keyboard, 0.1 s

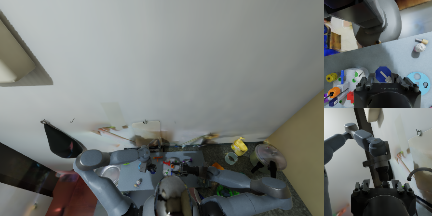R 70 969 328, -99 -4 13, 12 26 96, 59. L -84 1141 355, 18 98 -7, -97 19 16, 42. Camera 1313, 0 72 70, 100 1 0

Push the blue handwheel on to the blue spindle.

L> d2 r7 i2 e4 x15
